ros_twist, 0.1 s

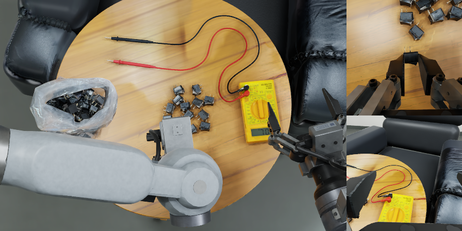R 418 -211 164, 95 15 -27, 15 -99 -1, 98. L 351 5 48, 29 1 -96, 2 -100 -1, 20. Camera 170 28 1112, 24 -2 -97, -10 -99 0

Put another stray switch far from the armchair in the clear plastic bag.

right_twist: {linear: {x: 0.000, y: 0.000, z: 0.000}, angular: {x: 0.00, y: 0.00, z: 0.00}}
right_gripper: {position: 0.098}
left_twist: {linear: {x: 0.066, y: 0.114, z: 0.070}, angular: {x: 0.02, y: 0.05, z: -0.22}}
left_gripper: {position: 0.000}
